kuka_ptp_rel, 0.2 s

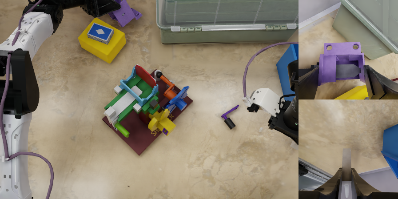R joints -5 84 53 -61 5 -62, 205 -360 79, -6 -9 -99, 85 -52 0, 16. L joints -3 152 124 6 57 -11, 620 124 95, 44 -87 -22, -72 -49 49, 78. Camera 1 1 849, 38 1 -93, 0 -100 -1

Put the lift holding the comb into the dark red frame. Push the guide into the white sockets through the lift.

R: PTP_REL {A1 -0.01, A2 -0.17, A3 0.05, A4 -0.33, A5 0.01, A6 -0.07}
R: GRIP(0.0)
L: PTP_REL {A1 0.00, A2 -0.21, A3 -0.14, A4 0.11, A5 -0.08, A6 -0.05}
L: GRIP(37.1)
